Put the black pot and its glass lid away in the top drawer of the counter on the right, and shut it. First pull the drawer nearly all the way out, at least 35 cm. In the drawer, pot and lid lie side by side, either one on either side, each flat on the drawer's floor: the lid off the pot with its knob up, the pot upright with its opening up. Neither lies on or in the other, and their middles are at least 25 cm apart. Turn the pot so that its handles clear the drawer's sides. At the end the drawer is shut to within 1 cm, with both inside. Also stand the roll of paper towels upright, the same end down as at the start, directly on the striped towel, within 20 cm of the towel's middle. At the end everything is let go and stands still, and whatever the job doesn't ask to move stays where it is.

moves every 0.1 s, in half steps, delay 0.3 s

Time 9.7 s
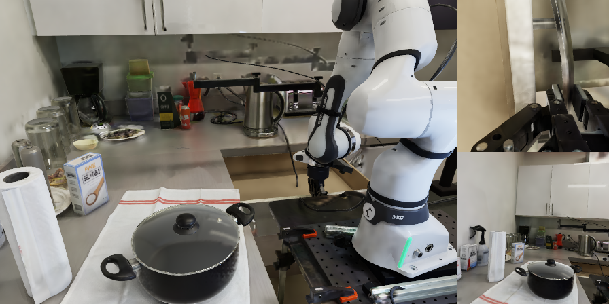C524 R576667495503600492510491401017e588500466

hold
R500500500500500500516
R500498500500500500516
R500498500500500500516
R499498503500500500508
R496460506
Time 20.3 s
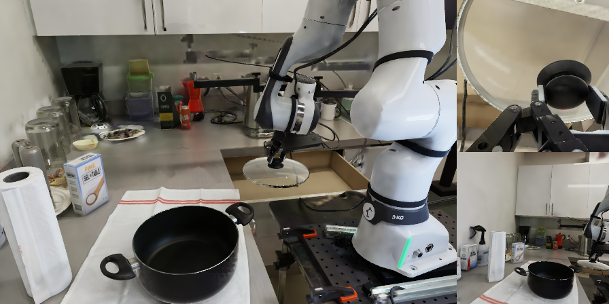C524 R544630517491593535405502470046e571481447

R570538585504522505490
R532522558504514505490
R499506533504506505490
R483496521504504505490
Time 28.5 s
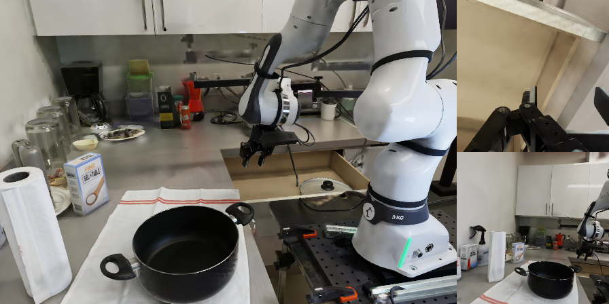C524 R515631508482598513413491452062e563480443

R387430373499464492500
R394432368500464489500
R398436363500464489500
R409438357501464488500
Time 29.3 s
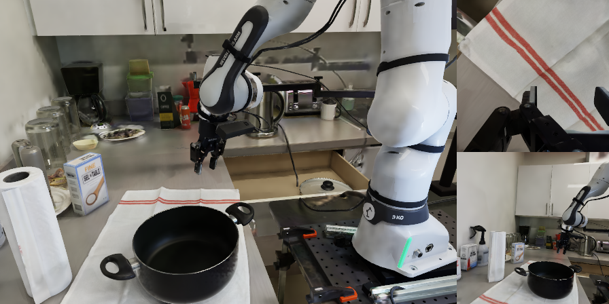C524 R475615465487599498438490422062e557472423

R465454332508466492500
R480458330509466492500
R491460329510466493500
R505464327510468493500
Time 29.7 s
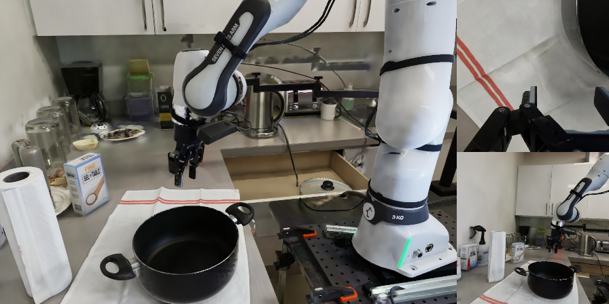C524 R464609434493600495456493411062e556470413

R515466330511468495500
R526470331512468497500
R535474332512468497500
R542476333513470499500
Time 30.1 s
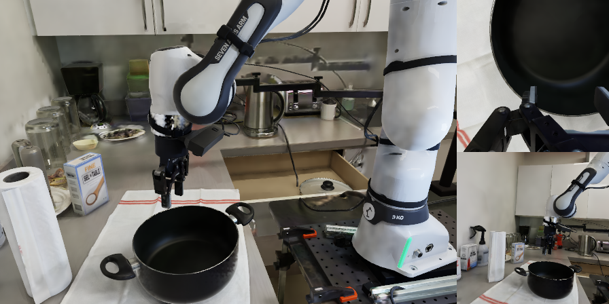C524 R461605405498600495472494404062e556469406

R545478334513470499500
R535480395512480501500
R521484454510490502500
R506486504509496505500
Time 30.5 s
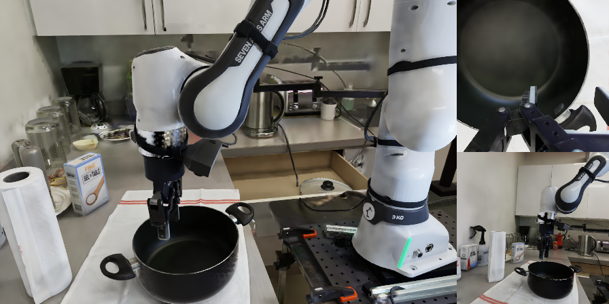C524 R466603375502600496489496401062e557468400

R501490526509500505500
R501490526509500505500
R501490522509500505500
R503490516508500503500
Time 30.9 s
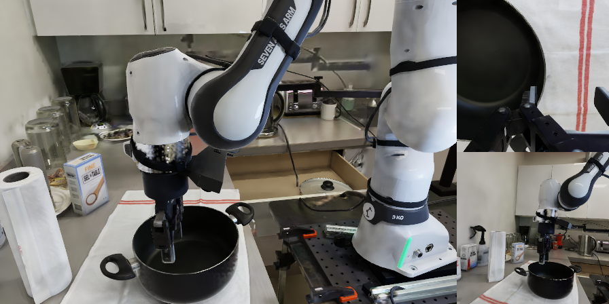C524 R468602366503600497493497400062e558467397

R505492511
R504496505
R503498503
hold
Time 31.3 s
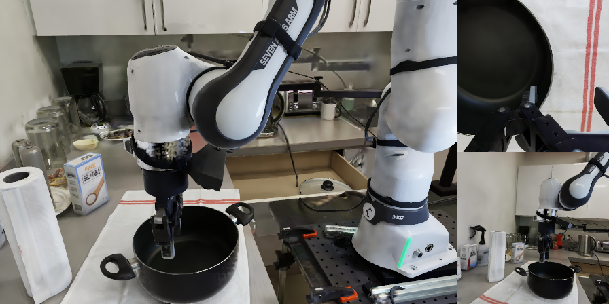C524 R468602369501600500494500400062e559467397

hold
R498502496
R498502496
R498502496
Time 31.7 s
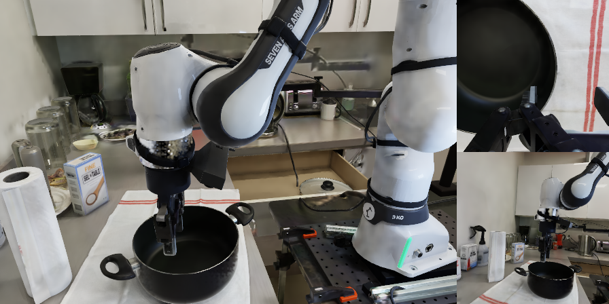C524 R468601369501600501493501400062e560467397

R498502496
R498502496
R498502496
R498502496
R500548496498498501478
R500594496498498501478
R499624494498498501481
R497638493496500500491
R493628490494500501500
R491612489494500501500
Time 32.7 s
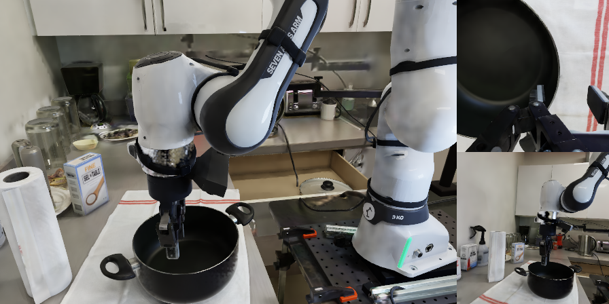C524 R469608370501600503495503400040e555469398

R486572489
R482540488
R478514490498500505500
R479504492498500505500
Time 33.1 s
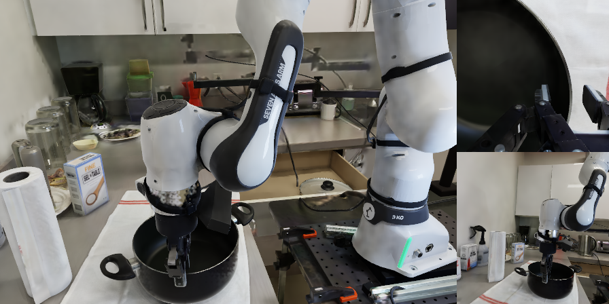C524 R471626370503600502495502400040e543475401

R482502495498500505500
R485502496
R489504496
R494504496
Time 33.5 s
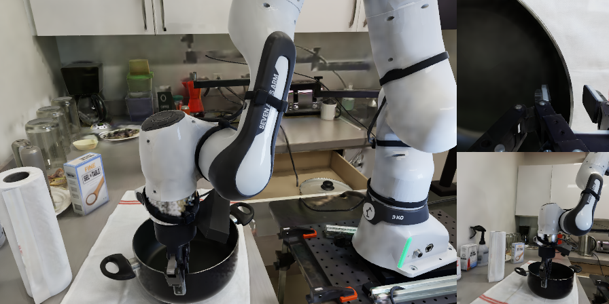C524 R470627369503600502495502400040e540477402

R497504497
R497504499
hold
hold
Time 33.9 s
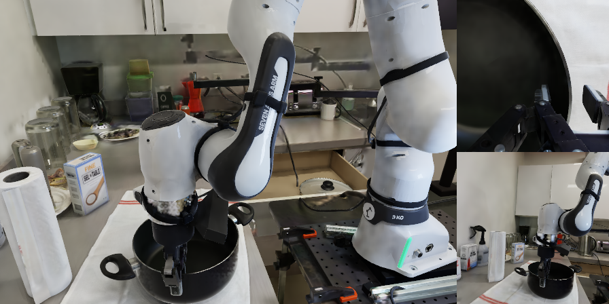C524 R469627369501600501495501400040e540477401

hold
hold
hold
R502498499500500500460
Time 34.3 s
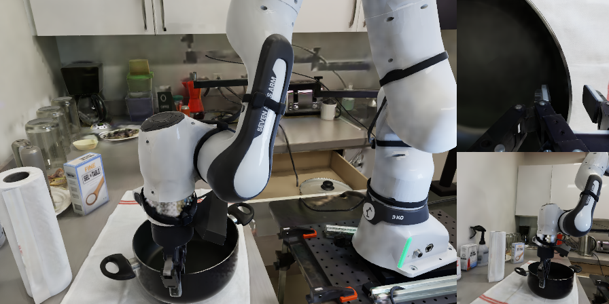C524 R468628369501600501495501400040e539477401

R502498499500500500460
R502498499500500500463
R502498499500500500473
R502498499500500500483
R502498499500500500493
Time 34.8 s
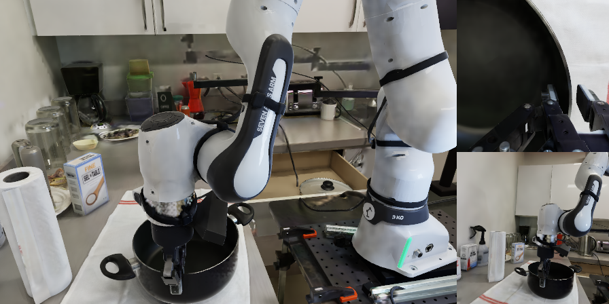C524 R468628369501600501495501400017e539477401

hold
hold
hold
hold
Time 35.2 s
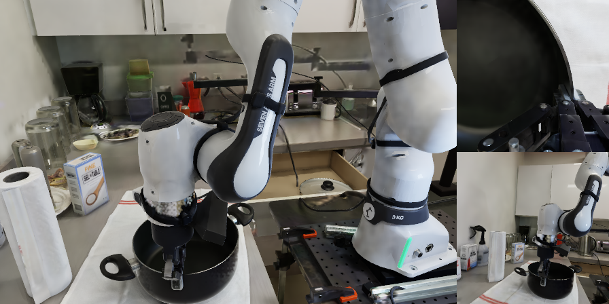C524 R468628369501600501495501400003e540477401

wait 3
R501462502504500500497
R502426504509500500497
R505410550511498500497
R506404598511498500496
R509420654509494500496
R515440692508494499496
R521454707506492499496
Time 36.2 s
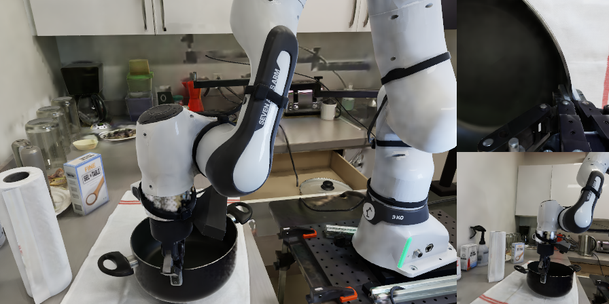C524 R468621370501600502495502400004e544474401

R525462705504490498496
R531466694504490498496
R534464686503488501496
R542466680503488501496
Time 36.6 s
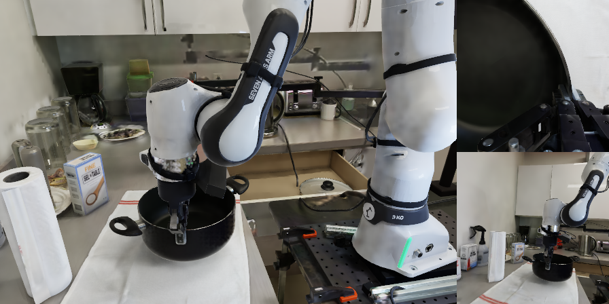C524 R469617398501600504497504400004e551471405

R549464677503488503496
R559466673502488504496
R566468670502488505496
R575470666502488505496
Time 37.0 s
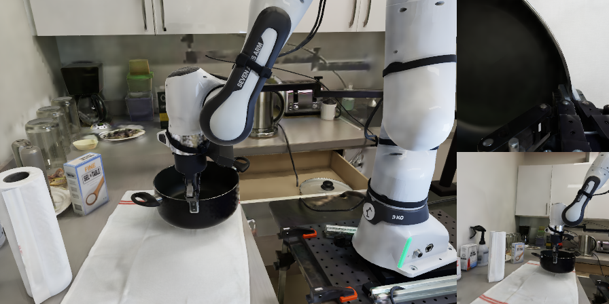C524 R475617426503600505501505400004e555470411

R580472662502488505496
R589474653502488505496
R596476648503488507496
R604478638503488507496
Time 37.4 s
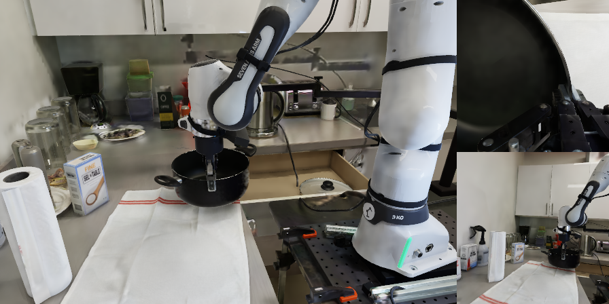C524 R487617451504600505505504400004e559469415

R610480631504488509496
R617482621504488509496
R621484615504488509496
R624484609506488508496
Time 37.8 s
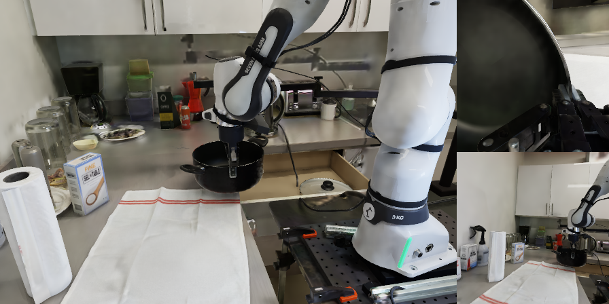C524 R501618469504600504509504400004e562469420

R625486605506488508496
R626488602506488508496
R627492599506488508496
R629496599508488508496
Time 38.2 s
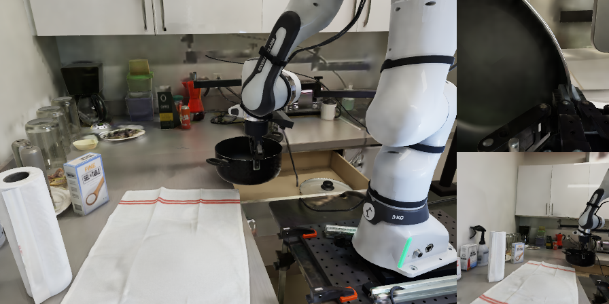C524 R521620485503600503513503401004e566469424

R630500598507490506496
R589498574509492505496
R546492556509494505496
R508486542509494505496
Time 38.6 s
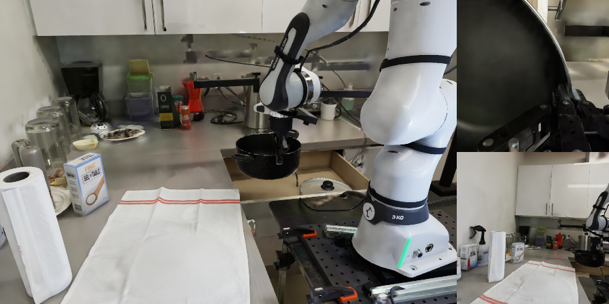C524 R544622497502600502517502402004e571470428

R489480535509494505496
R487478536509494505496
R489478535509496505496
R492480532507498506496
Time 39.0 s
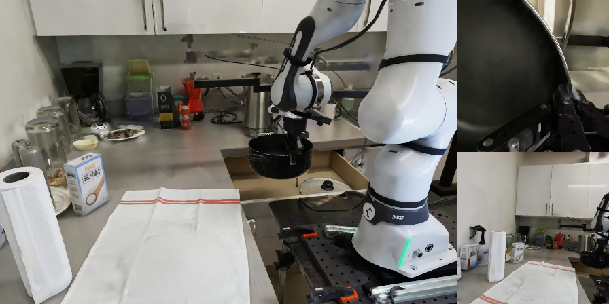C524 R551624500502600502518502402004e572470430

R495486519504498505496
R501492508
R504496500
R505498496
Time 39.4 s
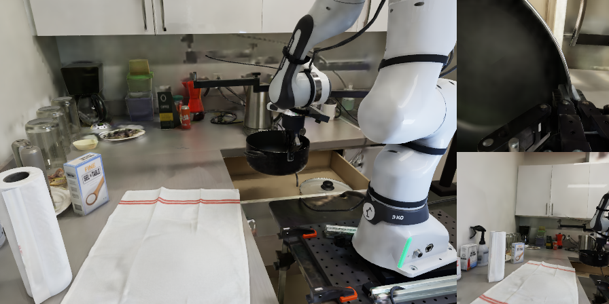C524 R549621504500600505520505402004e572471430

R505498496
R502498495
R502498495
R500498496
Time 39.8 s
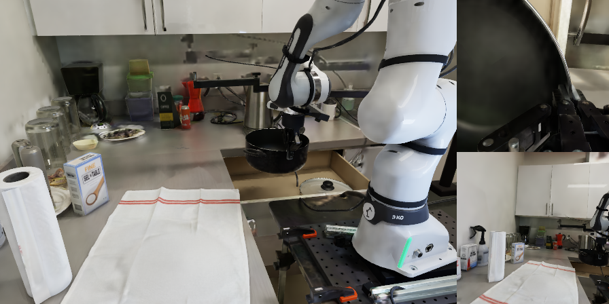C524 R550621505499600506520506402004e572471430

R500498496
R500498496
R500498496
R500498496
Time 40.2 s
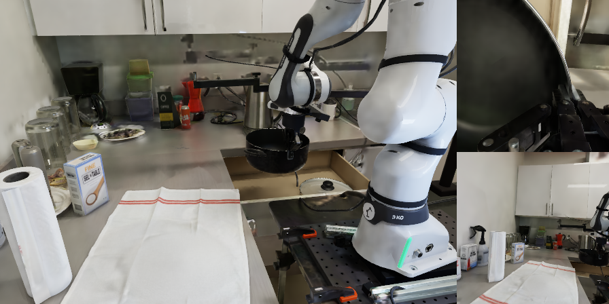C524 R550621505499600506520506402004e572470430

hold
hold
hold
hold
hold
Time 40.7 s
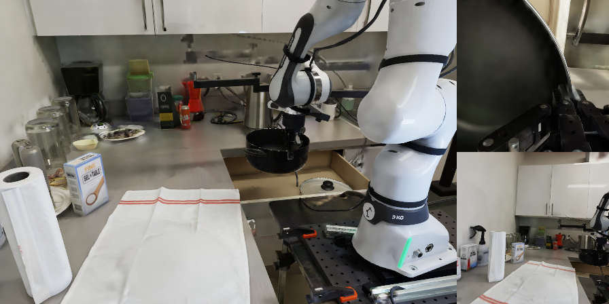C524 R550621504499600506520506402004e572470430

R500538511
R501576522
R501612532
R502638540
R499650548
R496652556
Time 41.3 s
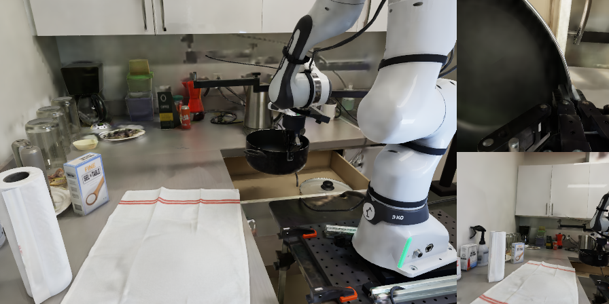C524 R550625504498600506520507402004e571473434

R493648560
R490644561
R490638557
R489636551
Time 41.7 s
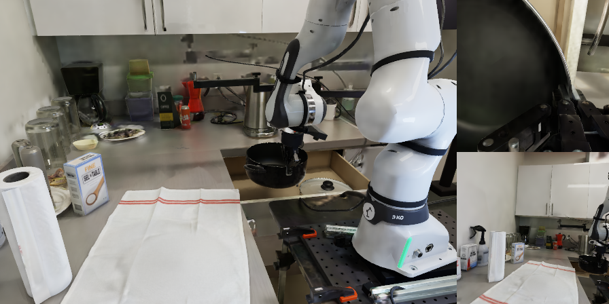C524 R551643509499600506520506402004e566484449

R490632542
R491630534
R493614525
R495602518
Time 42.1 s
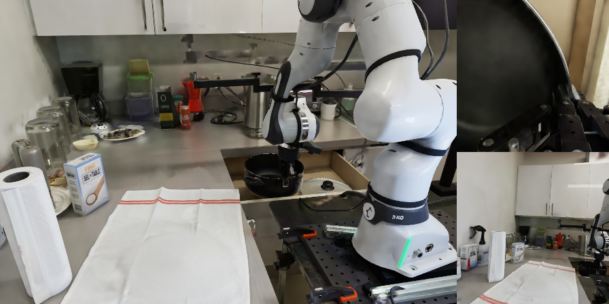C524 R550659516499600506520506402004e563497460

R498574510
R498552505
R498536501
R499528498
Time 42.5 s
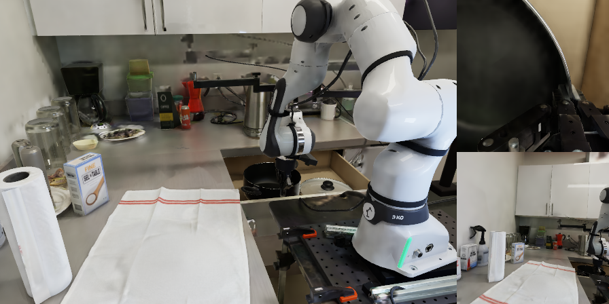C524 R549670519499600506520506402004e562507467

R500526496
R501526493
R502522495
R501514497
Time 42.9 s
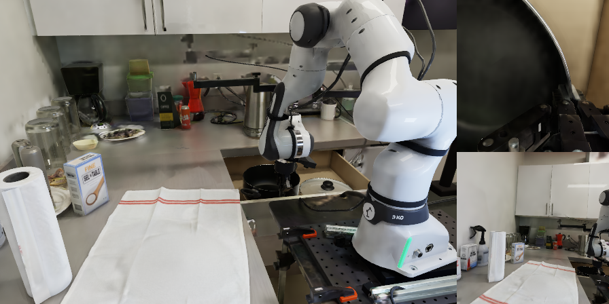C524 R549672520499600506520506402004e561510468

R500506500
hold
hold
hold
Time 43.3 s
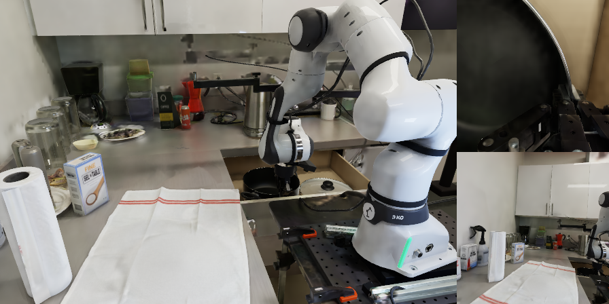C524 R549675519499600506520506402004e561512469

R501498497
R501498497
R501498497
R501498497
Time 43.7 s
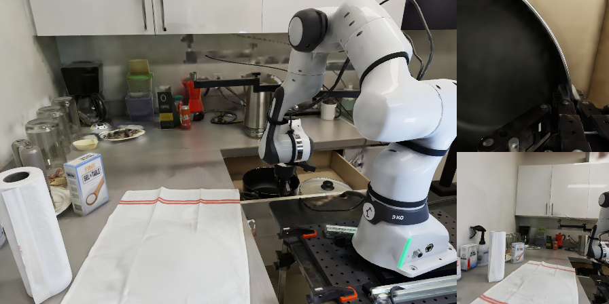C524 R549675519499600506521506402004e561512469

R501498497
R500498496
R500496496499502498520
R500496496499502498520
R500496496499502498519
R502502490497502499509
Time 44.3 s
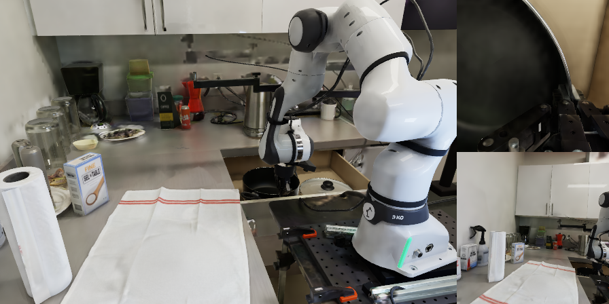C524 R549675519499600506521506402004e561512469

R505462481
R507416475
R501386454494530501500
R496372432492558501500
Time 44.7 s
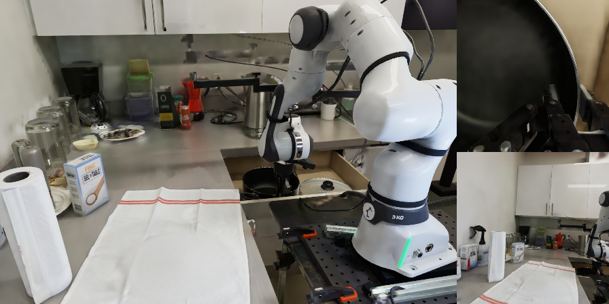C524 R548673521499600507521508402024e562510468

R492388407488582503500
R489410391489594505500
R491438390489600505500
R496458397491602504500
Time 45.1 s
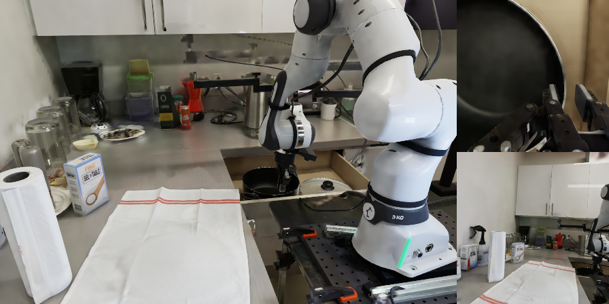C524 R548660518498600507503507400024e562500462

R501476408495604502500
R504490420499606503500
R505500428503606501500
R505506432503606501500
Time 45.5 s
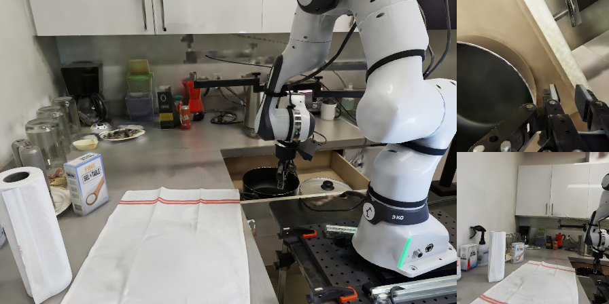C524 R545650503497600502449501414024e560489452

R503540448502596499500
R504570463502586499500
R503602488504568498500
R507628506502554499500
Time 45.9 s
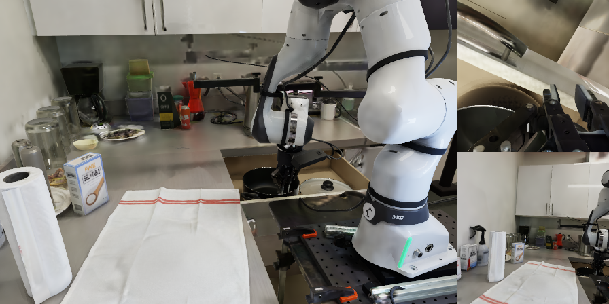C524 R545651493498600503412500453024e558489451

R504614540504536500500
R498590564509524500500
R489560590514514502500
R480538605519510503500
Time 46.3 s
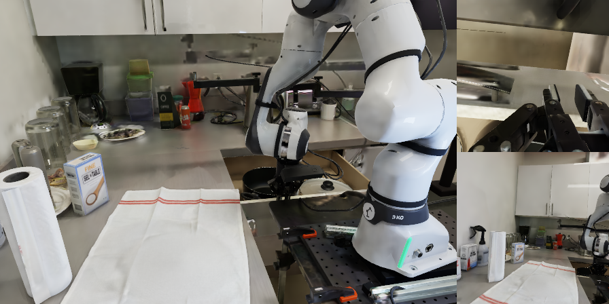C524 R545660491499600505403501477024e558495456

R473526632526506504500
R500500500500500500500
R500500500500500500500
R506500484
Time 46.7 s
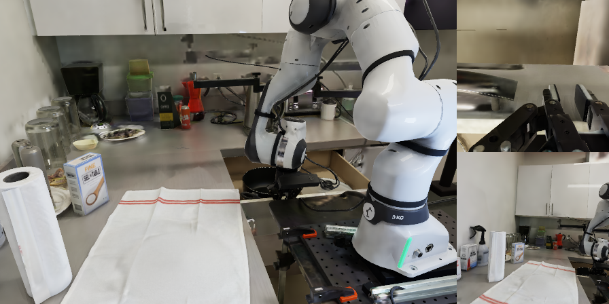C524 R545667497500600508401501484024e559504463

R504500485
R503500488
R503500488
R503500488
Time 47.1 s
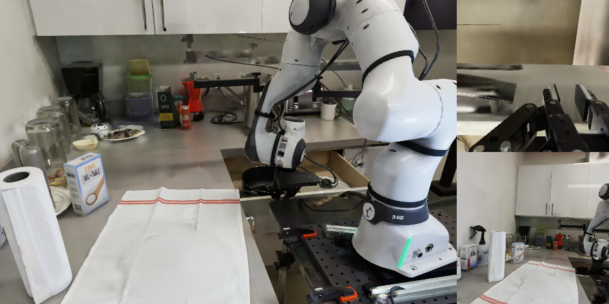C524 R545667499499600510401501483024e559504464

R499506498500502500500
R493512510503504501500
R488516533505504502500
R487520556509502500500
R486522583516502502500
R487528600521502502500
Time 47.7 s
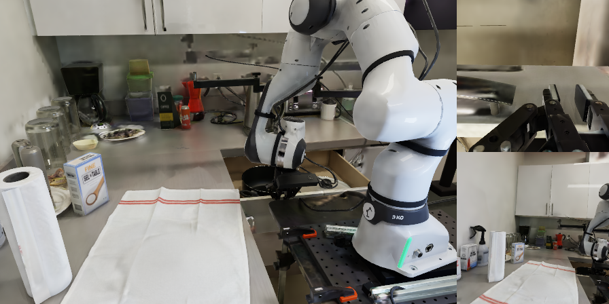C524 R545667499499600510401500484024e559504464

R488526597520502500500
R486526611521502502500
R485526620523502503500
R484524623523500503500
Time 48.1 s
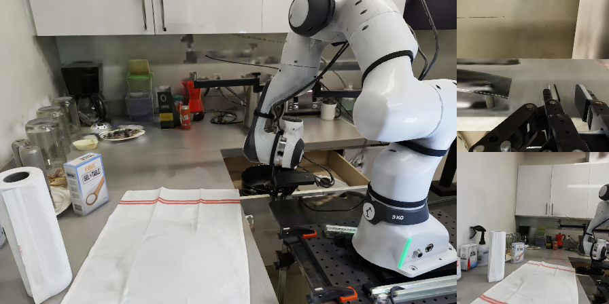C524 R543667505498599514401500485024e559506465

R485526629525500502500
R484526632525502502500
R484526632525502502500
R484528634525502502500
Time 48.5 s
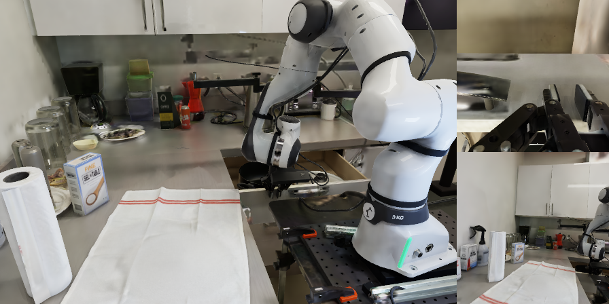C524 R541668517497598521401500484024e559510467

R484528632525502502500
R484528632525502502500
R485528631525502502500
R485530631525502502500
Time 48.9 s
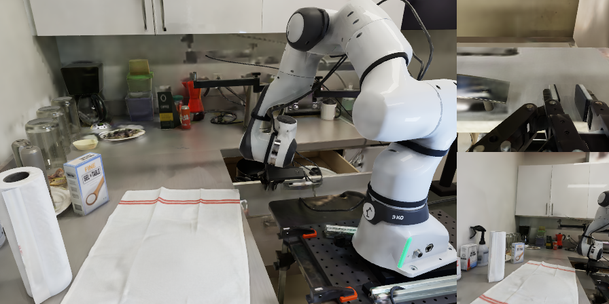C524 R538668534495595531401500485024e559516470

R485530631527502501500
R487530630527502501500
R486530628527502501500
R486530628527502501500
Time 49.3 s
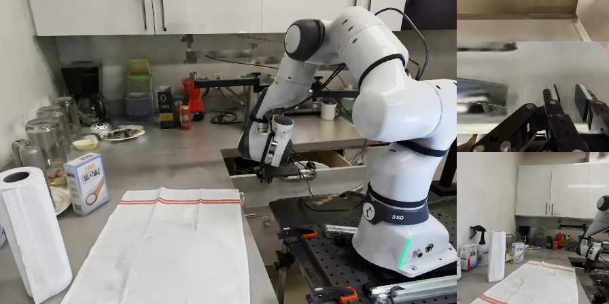C524 R536668549493592540401499485024e559523472

R488530627527502501500
R488530626526502499500
R488530617524502500500
R493528588519500498500
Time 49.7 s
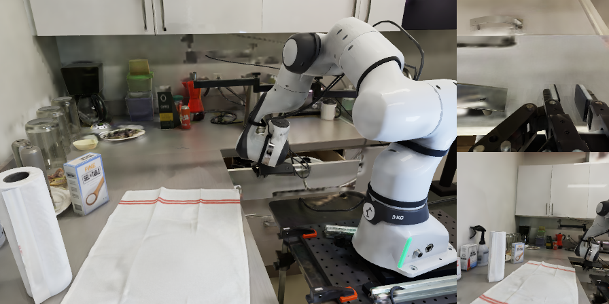C524 R534669562492588547401499485024e559530474

R494528577515500500500
R496528565513500499500
R497528558511500500500
R499526548508500499500
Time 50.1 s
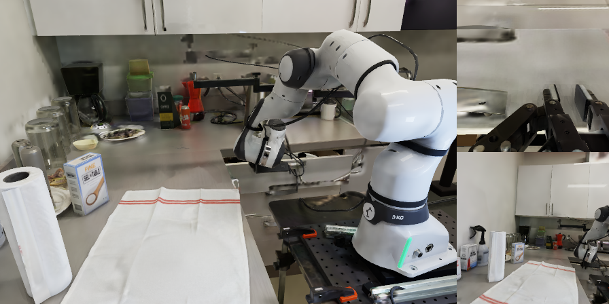C524 R531669576491583556401500485024e557540475

R500526544508500499500
R499526538506500499500
R500526535506500499500
R499526533
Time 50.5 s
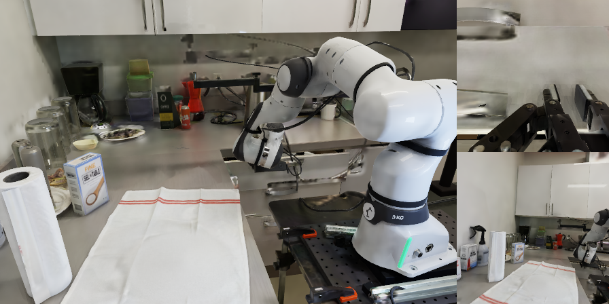C524 R531670582491580559401500485024e556545474

R501524532506500499500
R501524532
R501524528
R502524523
